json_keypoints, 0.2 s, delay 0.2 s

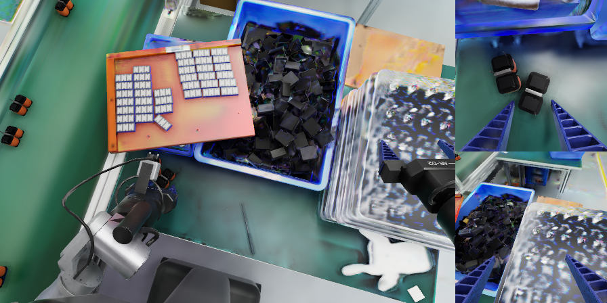R 439 -324 310, 78 20 -60, 26 -97 1, 103. L 273 164 25, 55 2 -83, 4 -100 0, 54. Camera 213 -37 820, 24 6 -97, 26 -97 0
{"right": {"points": [346.0, -348.0, 381.9, 423.2, -264.2, 309.7, 455.3, -383.3, 311.1]}, "left": {"points": [206.6, 160.5, 125.3, 274.5, 126.4, 25.2, 271.4, 200.6, 25.4]}}

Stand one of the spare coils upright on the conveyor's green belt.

{"left": {"points": [211.6, 157.2, 122.7, 279.6, 122.7, 22.8, 276.5, 197.0, 22.7]}}
